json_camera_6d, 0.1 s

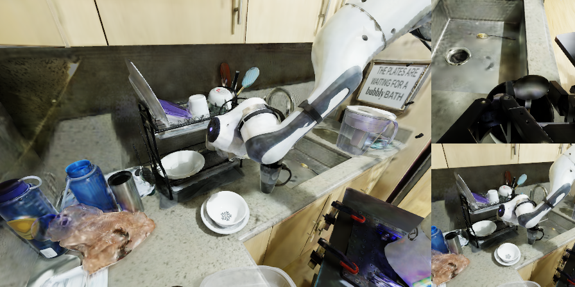R 238 52 656, 72 26 64, 52 41 -75, 41. Camera 725, -1 -86 -51
{"arm": {"position": [0.238, 0.052, 0.656], "rotation": [0.455, -0.876, -0.158, 0.519, 0.405, -0.753], "gripper": 0.041}}

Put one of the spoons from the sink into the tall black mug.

{"arm": {"position": [0.232, 0.058, 0.671], "rotation": [0.458, -0.872, -0.173, 0.534, 0.425, -0.731], "gripper": 0.002}}
